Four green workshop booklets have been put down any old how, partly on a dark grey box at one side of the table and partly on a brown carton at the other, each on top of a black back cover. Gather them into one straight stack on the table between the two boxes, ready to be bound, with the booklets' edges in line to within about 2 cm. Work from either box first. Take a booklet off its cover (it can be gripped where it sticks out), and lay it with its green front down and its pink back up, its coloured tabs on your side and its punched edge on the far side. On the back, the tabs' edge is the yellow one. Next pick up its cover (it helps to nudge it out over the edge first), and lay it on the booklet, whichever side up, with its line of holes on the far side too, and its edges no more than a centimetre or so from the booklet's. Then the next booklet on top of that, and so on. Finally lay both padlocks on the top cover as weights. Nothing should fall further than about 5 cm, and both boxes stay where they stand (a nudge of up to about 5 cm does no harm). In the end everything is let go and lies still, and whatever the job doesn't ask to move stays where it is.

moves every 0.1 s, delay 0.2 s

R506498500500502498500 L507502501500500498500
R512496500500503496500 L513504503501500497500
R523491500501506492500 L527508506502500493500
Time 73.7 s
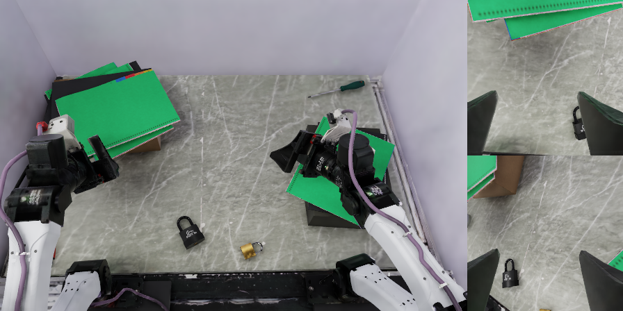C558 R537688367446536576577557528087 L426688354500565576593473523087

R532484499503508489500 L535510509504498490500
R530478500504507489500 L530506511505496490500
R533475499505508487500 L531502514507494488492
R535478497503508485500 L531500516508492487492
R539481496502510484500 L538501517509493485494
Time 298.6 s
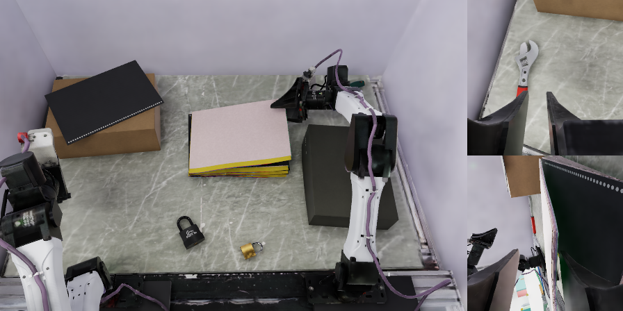C558 R536715423407529522529596496045 L401687346466557575594516531020

R504514505504502487500 L504502534488522516508
R506518505504502481500 L505503534488522517513
R507520506505502477500 L504504534489522517508
R507523506505502474500 L505506534489522518512
R506528504503501472500 L505506534489522518507
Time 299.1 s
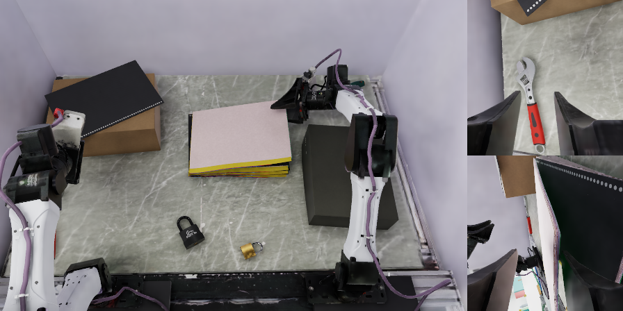C558 R537716423409534522534594496048 L405691360479567572594534496038

R506530502502501471500 L506507535490522518513
R506530502502500471500 L507508536490522518508
R509532502502500473500 L507511535490521518513
R512532501501500475500 L508512535489521518508
R519530502501499480500 L508513536490521519512
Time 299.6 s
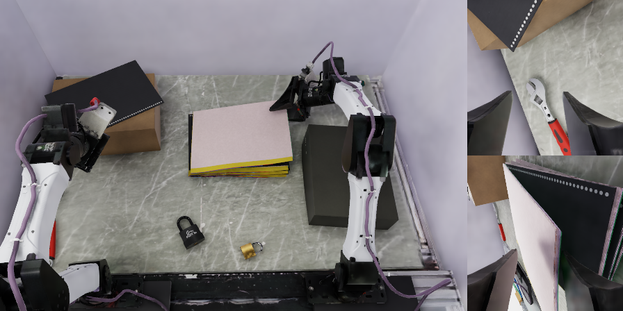C558 R537719424418552524553585498048 L408696372485573566583546469054

R524527502501499484500 L508514536490522519507
R529519503501499488500 L508516536490522519512
R533514503501499490500 L508517536490522519508
R535502503501500491500 L508518536490521519513
R535491502502500491500 L507519535490521519508
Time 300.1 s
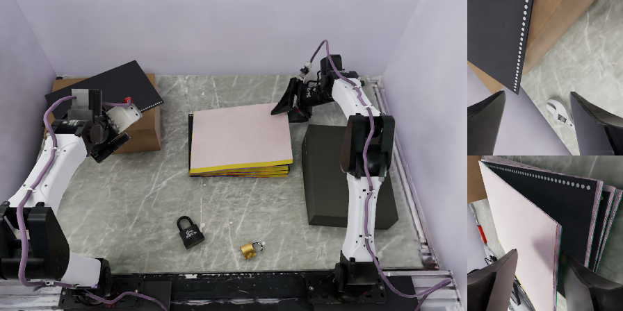C558 R539722423426563523565576500048 L413703386487579559562553443069

R528481497504500491500 L505516528492518517510
R522475493506500491500 L503512522493515514505
R518473489507500490500 L501508515495511511500
R515468488509500489500 L500503511496508508500
R515472489510501489500 L499502506497505506500
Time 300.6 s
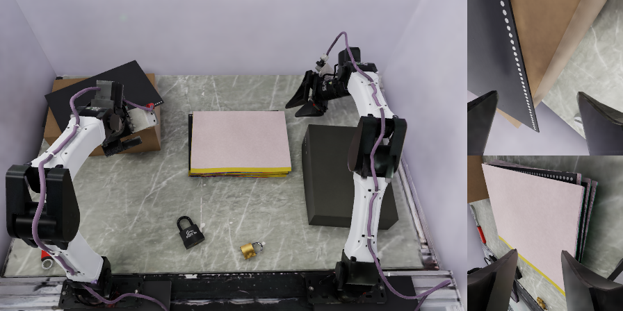C558 R550714423428564527566575500048 L417712398484583554535555425086

R516482490508502489500 L499502502497504505500
R516494492506502489500 L499502501497503504500
R515501497505502489500 L499503501497503503500
R515505500504502489500 L499503500497502502500
R514505501505502490500 L499502500497502502500
